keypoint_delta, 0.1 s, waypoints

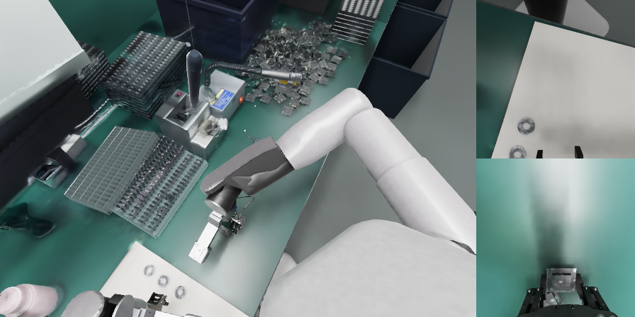R -35 862 229, 0 100 0, -84 0 55, 37. L -188 790 -9, 13 99 -2, -19 0 -98, 44. Camera 879, 0 88 48, 100 0 0

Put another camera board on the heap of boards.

R500501500492499506508499495 L499500500501501497503500505
